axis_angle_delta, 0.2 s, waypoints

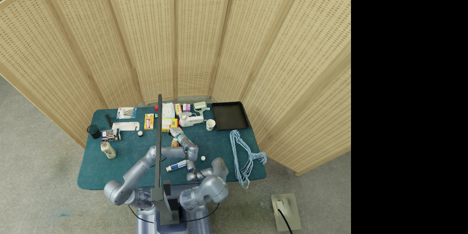R 424 -45 78, 35 91 -21, 93 -36 0, 49, tips -12 91 133, -20 134 150, -25 79 87, -35 84 69, -49 88 54. L 420 -52 187, 3 6 -100, 95 32 5, 38, tips -13 83 134, -2 116 159, 12 71 99, 28 78 86, 43 81 74. Camera -168 -49 1384, 54 0 -84, -3 -100 -2

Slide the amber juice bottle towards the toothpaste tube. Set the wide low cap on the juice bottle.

right rotation: 0.08 0.42 0.91 0.1; gripper: 0.0; thumb: 0.0 -0.1 0.1; ring: 0.0 0.0 0.0
left position: 0.4 0.2 -1.0; rotation: -0.61 0.51 0.60 0.7; gripper: 3.4; thumb: 0.0 0.0 0.0
